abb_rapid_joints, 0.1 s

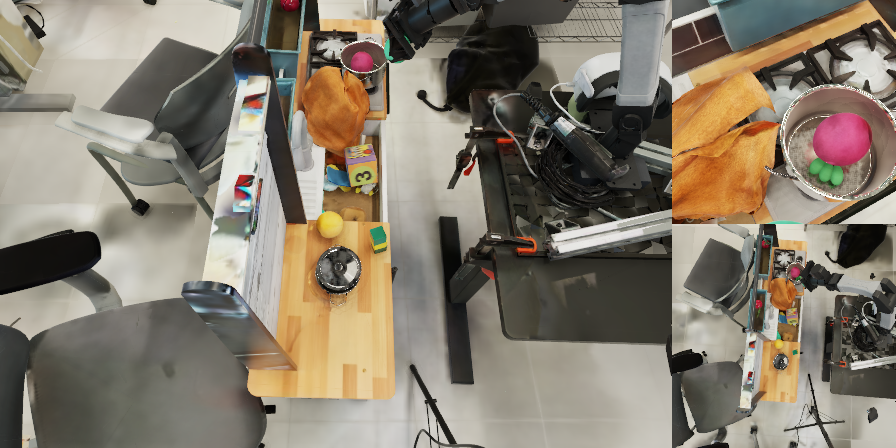R joints -26 118 78 -8 0 -1, 453 -223 326, 62 -30 -73, -42 -91 1, 53. Camera 541 588 1033, 3 -45 -89, -100 -7 0
MoveAbsJ [-26.2,117.5,78.5,-7.6,-0.3,-1.4], vmax, fine, tool0;
g_MoveTo 52.6;

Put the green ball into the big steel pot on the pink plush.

MoveAbsJ [-31.2,122.0,87.4,-14.8,0.3,0.0], vmax, fine, tool0;
g_MoveTo 47.4;
